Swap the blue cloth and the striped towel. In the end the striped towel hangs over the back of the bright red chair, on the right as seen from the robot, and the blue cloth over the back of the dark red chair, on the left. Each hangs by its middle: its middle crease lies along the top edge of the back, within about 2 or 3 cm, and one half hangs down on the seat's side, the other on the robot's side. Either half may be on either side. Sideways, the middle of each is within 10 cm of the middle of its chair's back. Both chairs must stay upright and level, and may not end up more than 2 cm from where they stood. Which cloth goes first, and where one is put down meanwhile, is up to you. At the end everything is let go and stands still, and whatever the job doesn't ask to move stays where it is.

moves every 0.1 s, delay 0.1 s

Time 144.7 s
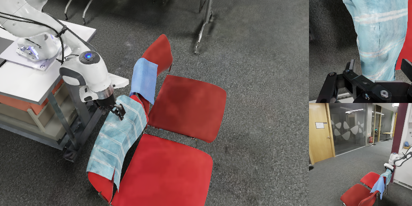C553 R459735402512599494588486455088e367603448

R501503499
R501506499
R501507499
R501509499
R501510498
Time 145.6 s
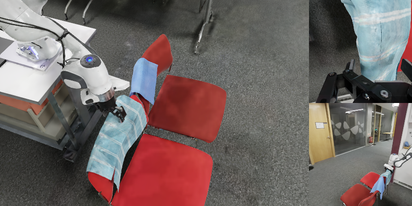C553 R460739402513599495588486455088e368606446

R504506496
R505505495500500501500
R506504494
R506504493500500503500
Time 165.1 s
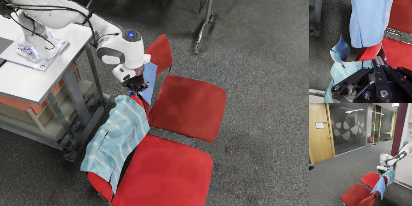C553 R483732432500600501600500492000e383607451

R498500501
R498500501
R498501501
hold
hold
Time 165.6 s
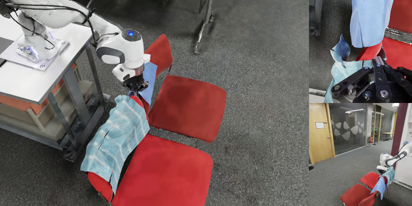C553 R483732432499600501600501492000e383606451

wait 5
R500503501
R500506501
R500507501
R501509501
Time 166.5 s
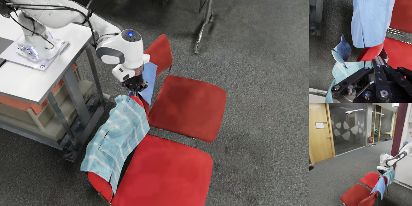C553 R482732433499600501600501492000e383606451

R502510501
R504511502
R504511503
R505511505
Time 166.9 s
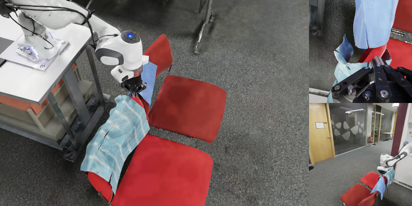C553 R480734433498600501600502492000e382606451

R504510506
R503508507499500497500
R503506508499501497500
R502505508498501497500
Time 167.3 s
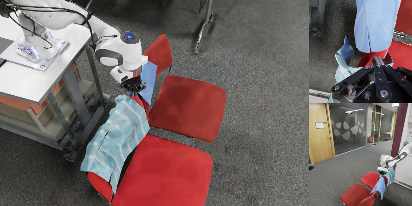C553 R479735435498600502600502492000e382606451

R502503505498501498500
R503502505497501498500
R500500500500500500500
R500500500
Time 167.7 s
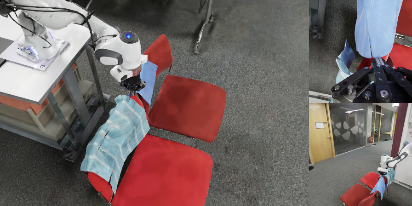C553 R479736437498600503600502492000e382606451

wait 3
R501500502
R502500505
R503500508499500499500
R504500510
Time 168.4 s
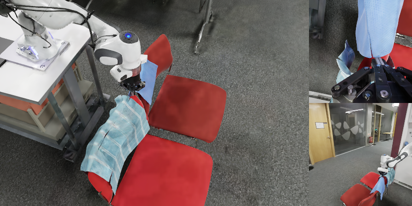C553 R479736437498600503600502492000e382606451

R504500510
R504500509
R505500509497502499500
R506500509497502498500
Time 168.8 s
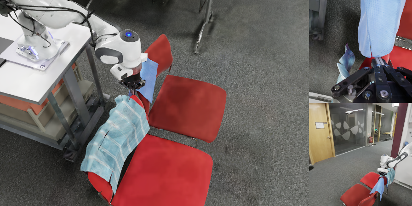C553 R479736440498600504600502492000e382606451

R506500509497502498500
R507500509497501498500
R507500509496501498500
R508500509496501497500
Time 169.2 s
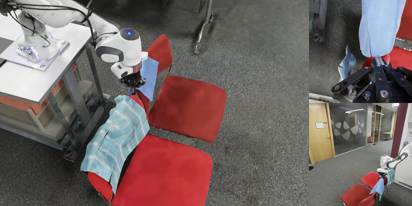C553 R479736442498600503600503491000e383605452

R508500507496501497500
R507500505497500498500
R506500502497500498500
R506500500497500498500
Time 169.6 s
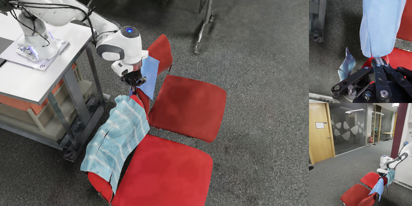C553 R479736444498600502600502490000e383604453

R506500500497500498500
R506500500497501498500
R505500500
R503500500
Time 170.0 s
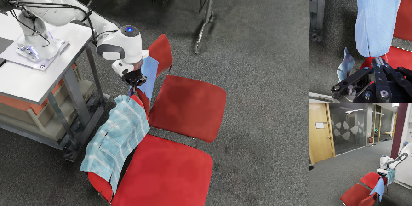C553 R480736444499600501600501490000e383604453

hold
hold
hold
hold
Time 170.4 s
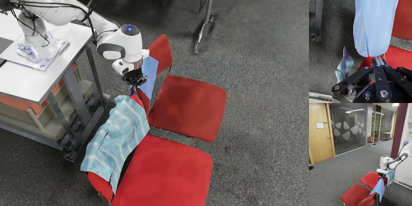C553 R481736445500600500599500490000e384604453

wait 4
R500500503
R500500506
R500500508
R500500509
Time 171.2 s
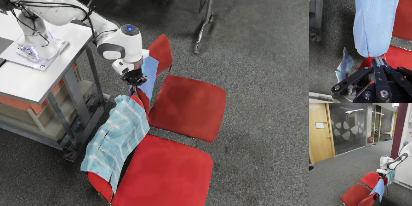C553 R481736445500600500599500490000e384604453

R500500510500501500500
R500499509
R500499509500502500500
R501499509
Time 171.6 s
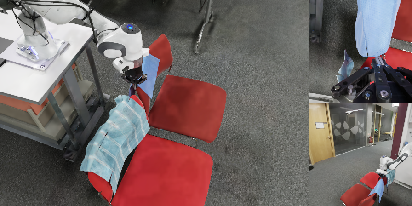C553 R481736448500600500599500489000e385604454

R501499508
R501499509
R500499510501501500500
R500499509
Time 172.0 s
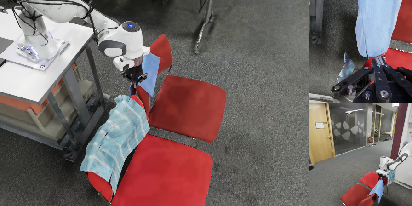C553 R481736450500600500599500488000e385603455

R500499510501502500500
R501499511
R501498511
R501498512
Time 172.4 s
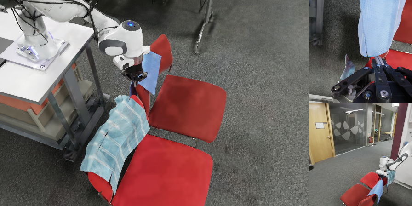C553 R481736452500600500599500487000e386603455

R501498513501502500500
R501499513
R501499511
R500500509
